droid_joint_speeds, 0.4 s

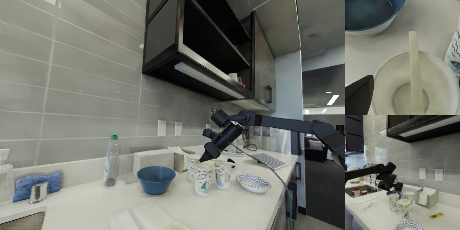R joints 5 120 129 -58 -10 -10, 533 78 151, 63 22 -75, 33 -94 0, 67. Camera 225 553 294, 75 -66 8, -66 -75 6

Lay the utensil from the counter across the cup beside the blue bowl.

[0.00, 0.02, 0.06, -0.04, 0.00, 0.00, 0.00]
